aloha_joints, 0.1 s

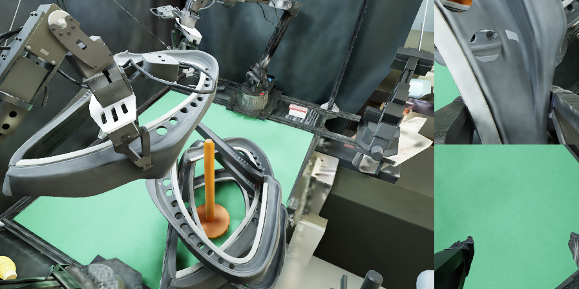R joints -40 -25 13 2 71 -1, 196 -214 305, 30 38 -87, 79 -62 0, 75. L joints -6 -29 -7 -16 114 21, -70 292 397, -26 -14 -95, -79 59 13, 54. Camera -335 523 723, 34 -65 -68, -89 -47 1
[-0.111, -0.500, -0.121, -0.278, 1.987, 0.358, 0.72, -0.700, -0.432, 0.231, 0.034, 1.247, -0.016, 0.99]

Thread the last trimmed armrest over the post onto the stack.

[-0.317, -0.450, -0.143, -0.221, 1.930, 0.190, 0.19, -0.700, -0.432, 0.231, 0.034, 1.247, -0.016, 1.00]
